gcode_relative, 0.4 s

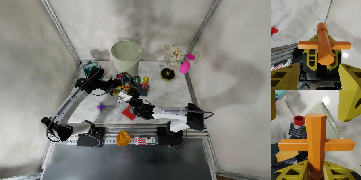R 241 12 273, 95 30 -12, 27 -49 83, 16. L 220 68 305, 14 -82 -55, 27 -50 82, 49. Camera -172 -11 952, 51 -2 -86, 0 -100 2

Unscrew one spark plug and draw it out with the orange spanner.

T1 G91 G1 X0.2 Y0.6 Z-0.7 A-0.1 B0.3 C0.3 S0.0
T2 G91 G1 X0.8 Y-5.7 Z-3.4 A0.1 B-0.1 C-0.3 S49.7
